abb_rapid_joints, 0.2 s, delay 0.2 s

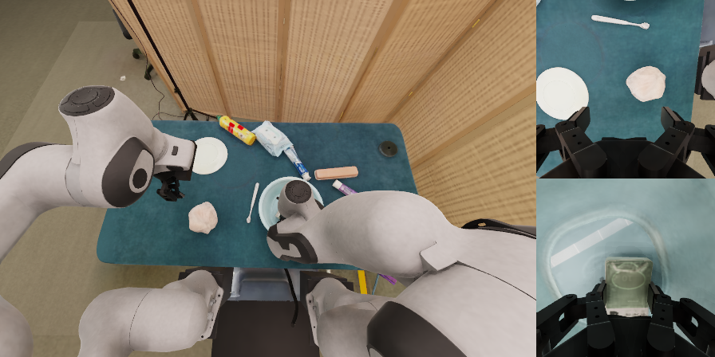R joints 10 4 19 -165 -3 170 104, 302 -71 38, 1 2 -100, -89 46 0, 45. L joints 1 -41 0 -153 0 113 45, 333 253 313, 1 1 -100, -100 0 -1, 85. Camera 142 -12 846, 37 3 -93, 5 -100 -1
T_ROB_R: MoveAbsJ [10.1,4.1,18.9,-165.1,-2.6,170.1,103.6], vmax, fine, tool0;
T_ROB_R: g_MoveTo 44.9;
T_ROB_L: MoveAbsJ [0.9,-40.7,-0.4,-153.1,0.2,112.9,45.2], vmax, fine, tool0;
T_ROB_L: g_MoveTo 84.9;

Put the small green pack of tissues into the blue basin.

T_ROB_R: MoveAbsJ [10.1,4.1,18.9,-165.1,-2.6,170.1,103.7], vmax, fine, tool0;
T_ROB_R: g_MoveTo 67.9;
